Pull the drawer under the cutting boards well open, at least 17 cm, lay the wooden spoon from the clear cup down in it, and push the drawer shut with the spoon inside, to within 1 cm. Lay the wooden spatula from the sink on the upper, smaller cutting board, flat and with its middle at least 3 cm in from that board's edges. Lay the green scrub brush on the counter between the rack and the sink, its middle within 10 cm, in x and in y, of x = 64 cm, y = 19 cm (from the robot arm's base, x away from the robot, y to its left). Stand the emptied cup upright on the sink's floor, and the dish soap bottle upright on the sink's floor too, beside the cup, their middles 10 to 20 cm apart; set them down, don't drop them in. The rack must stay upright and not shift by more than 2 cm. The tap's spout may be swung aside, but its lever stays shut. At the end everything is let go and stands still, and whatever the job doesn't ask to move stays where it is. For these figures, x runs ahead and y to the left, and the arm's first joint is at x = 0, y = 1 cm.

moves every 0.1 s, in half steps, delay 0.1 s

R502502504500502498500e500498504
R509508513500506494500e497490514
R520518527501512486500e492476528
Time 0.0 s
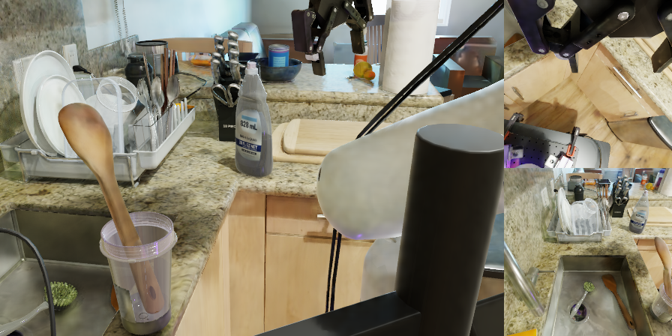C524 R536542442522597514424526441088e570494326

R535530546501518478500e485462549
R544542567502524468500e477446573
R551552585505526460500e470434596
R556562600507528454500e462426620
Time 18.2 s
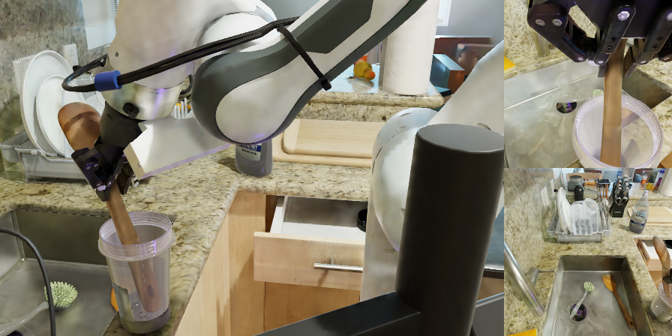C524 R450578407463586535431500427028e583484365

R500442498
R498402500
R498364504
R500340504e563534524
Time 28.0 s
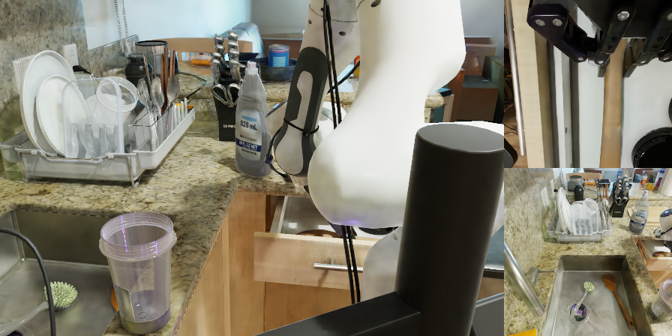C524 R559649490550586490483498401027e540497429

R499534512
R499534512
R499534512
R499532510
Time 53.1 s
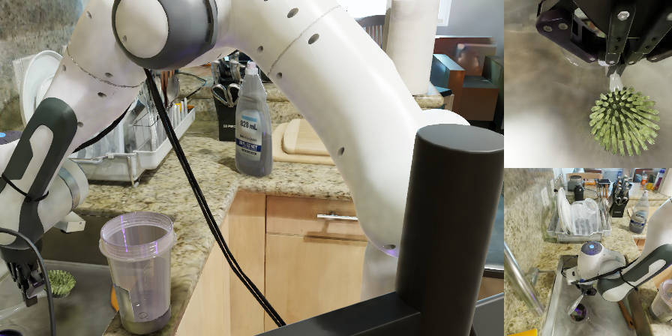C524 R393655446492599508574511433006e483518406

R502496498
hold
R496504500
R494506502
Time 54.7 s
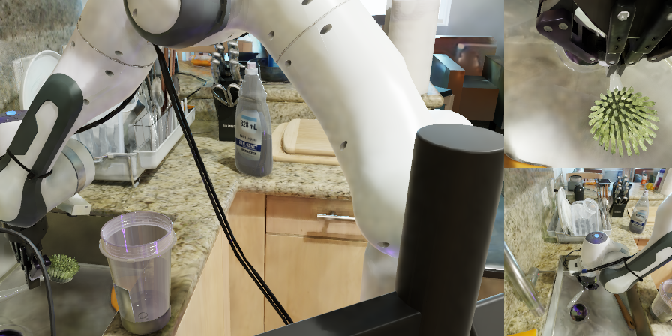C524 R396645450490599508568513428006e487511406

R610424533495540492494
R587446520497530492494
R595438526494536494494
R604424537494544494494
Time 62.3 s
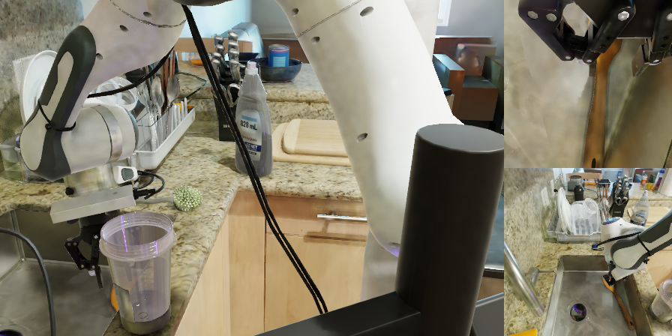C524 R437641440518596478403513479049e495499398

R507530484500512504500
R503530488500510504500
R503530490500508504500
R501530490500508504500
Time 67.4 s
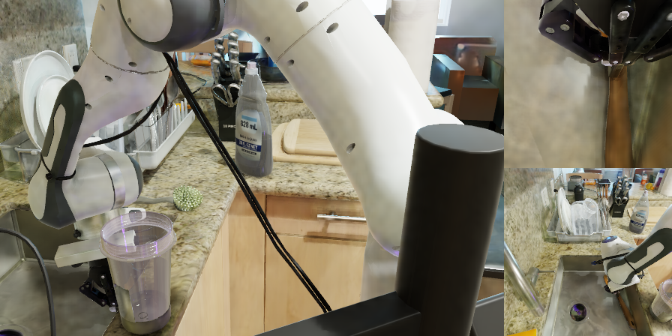C524 R438662439518595475402516489000e486510402

R500432502
R500436504
R502446504
R504460502
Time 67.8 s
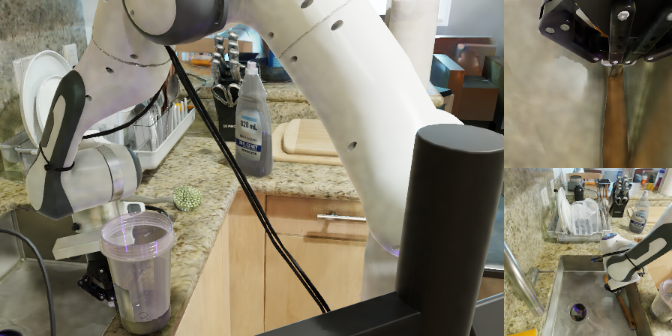C524 R438658438518595474402516489000e487508402

R506470500
R506474502
R504474500
R502480500
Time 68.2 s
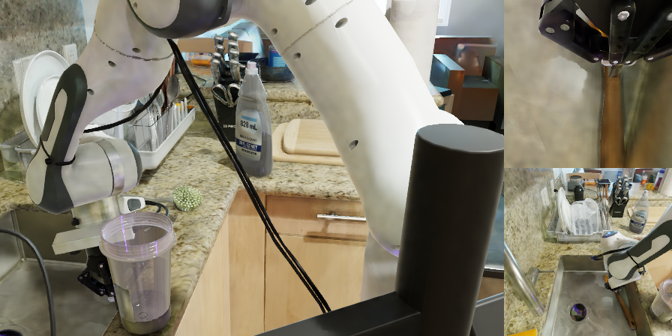C524 R439655439519595474402516489000e489507401

R500486498
R500496498
hold
R500506500
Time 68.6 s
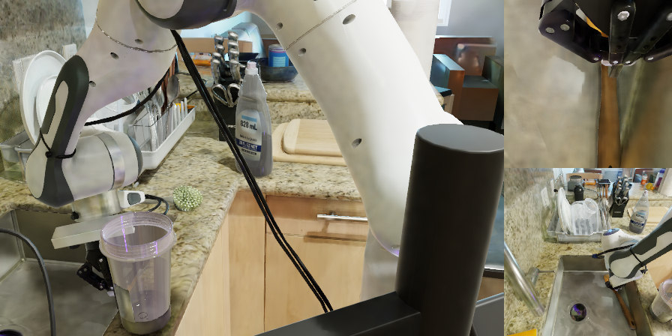C524 R439652438518595475402516489000e490504400

R500506502
R498506504
R498504504
R498504504
R496504504
R496504502
R496504502
R496504502500498500540
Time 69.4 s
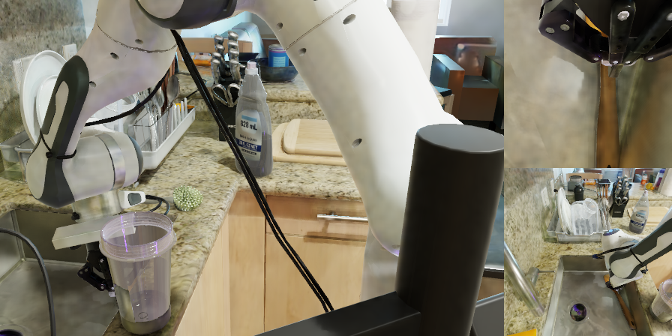C524 R439653438519595475402516489000e490504400

R496504502500498500540
R496504504500498500540
R496504504500500502538
R496502502500500502530
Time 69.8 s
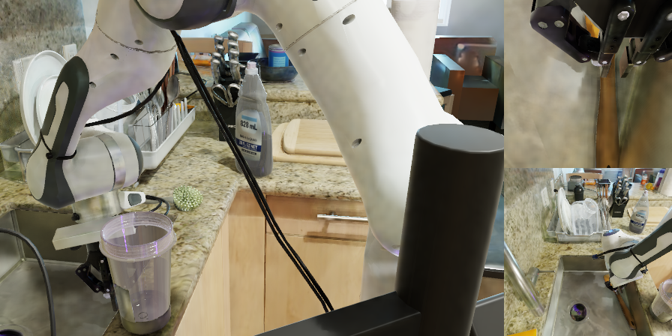C524 R439653438519595476402516489024e490505400

R496502502500500502521
R496502502500500502512
hold
hold
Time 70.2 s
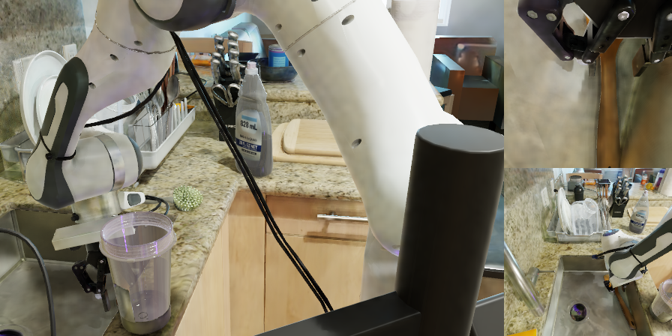C524 R439653439519595476402516488050e490505400

hold
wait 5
R500502506490502505500
R499506512479504511500
R501518518475506512500
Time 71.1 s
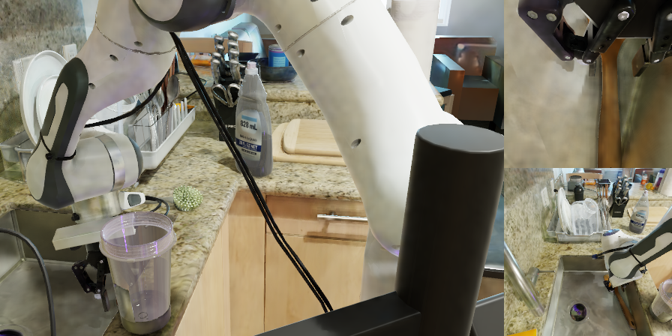C524 R439653439517595475402514488050e490505401

R503530522471508512500
R501540514478506507500
R496546504486502503500
R490544493492500499500
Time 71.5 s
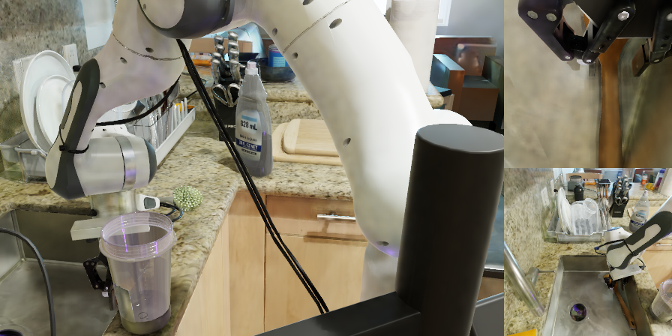C524 R440658443510593464401507491050e491509408

R487536487
R487522489
R490510493
R492502497
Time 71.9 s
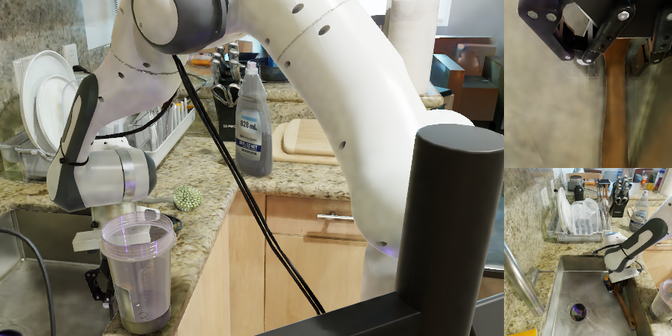C524 R440663442511592462401507490050e489513410

R494498498
R494498498498500500460
R496498498498500500460
R498498496498500500460
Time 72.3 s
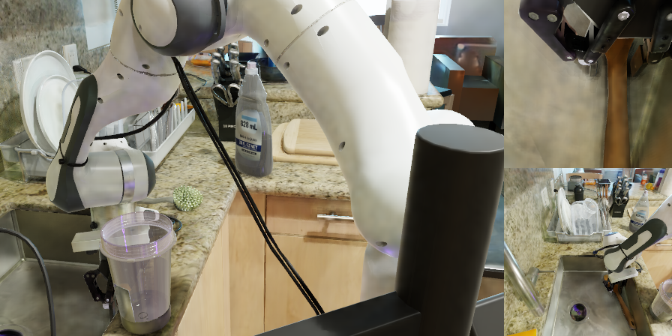C524 R439663442511592462401507490047e488514411

R500500496498500500462
R502500496498500498471
R502500496498500498472
R502500496498500498472
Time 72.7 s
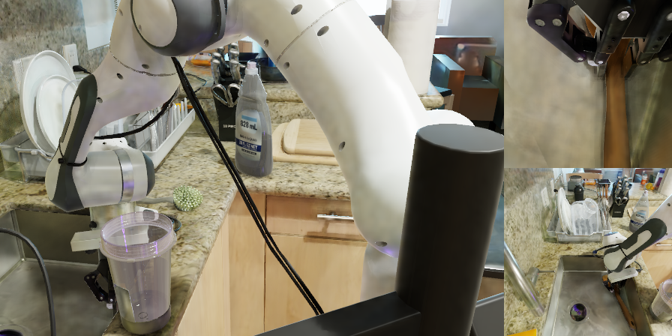C524 R438663442510592462401507490028e488514411

hold
hold
hold
hold
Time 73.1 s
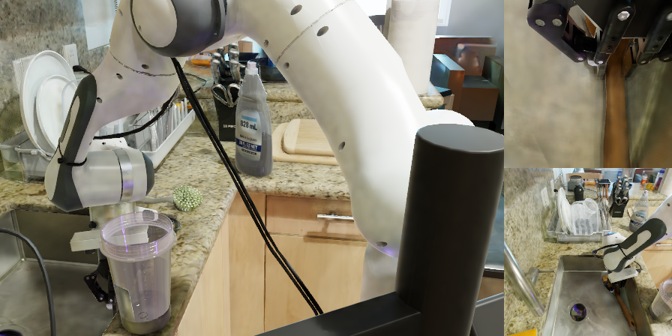C524 R438663442511592461401507490028e488514411

R498480500
R496460502
R492446503
R492434505
R494442504
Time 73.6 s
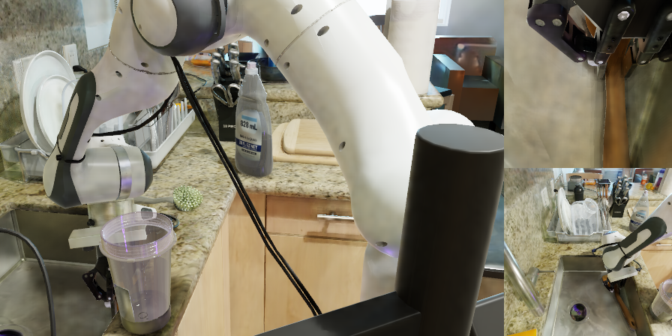C524 R438661442511591460401507489028e488513410

R500454504
R506468502
R510478503
R510482501
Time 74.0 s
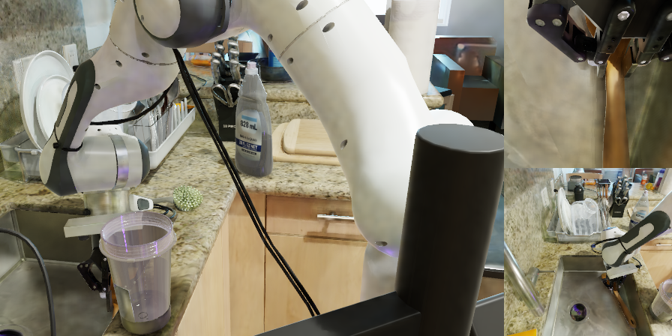C524 R436657442510591460401506489028e490511409

R510482501
R510482501
R510484499
R510488499
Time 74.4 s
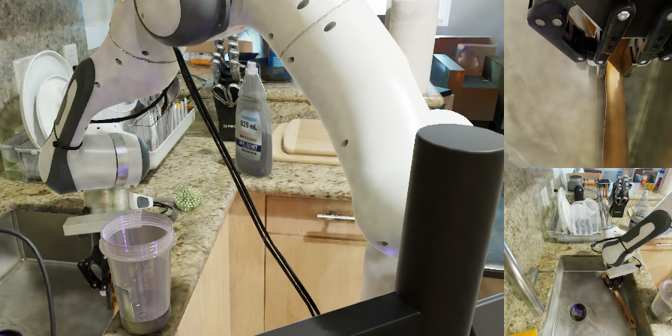C524 R436655442510591461401507490028e490510409

R506494498
R504500498
R502504500
R500506502
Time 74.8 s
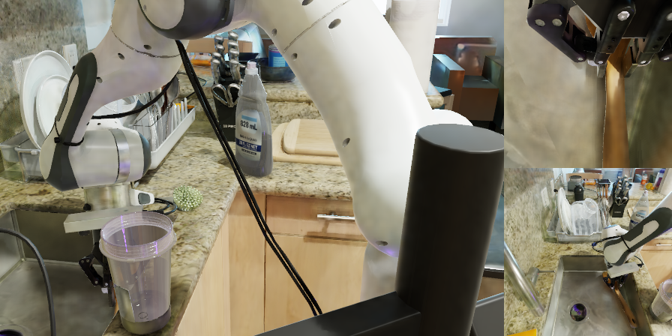C524 R437654442511592461401508490028e491509408

R498506502
R496504504
R496504504
R496504504
R496504504
R496504504
R496504504
R486468501
R476432500
R464386500500496502490
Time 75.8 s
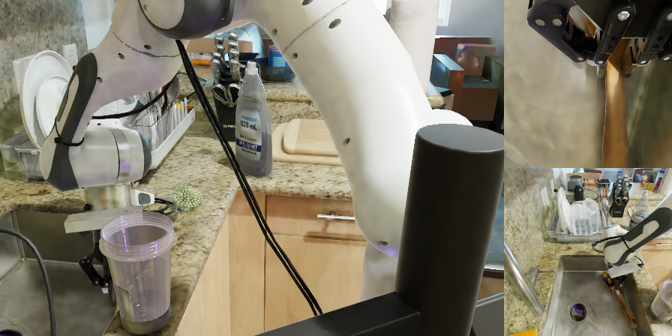C524 R437653442511592462401508490028e491508408

R458350495
R454330499498490500490
R456324501498486498490
R461338514498478498490
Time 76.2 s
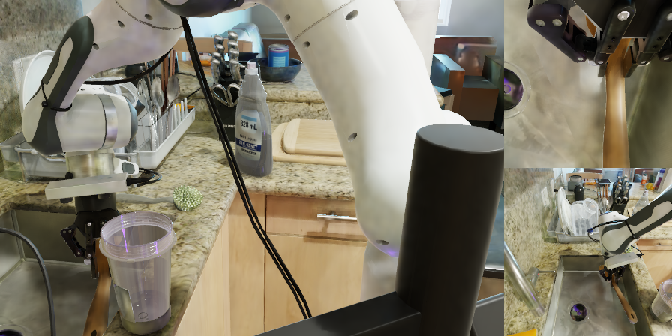C524 R430635443511592463401506486028e495502404

R464354524498472498490
R485392539498464496490
R505424550496458498490
R537456554496458498490
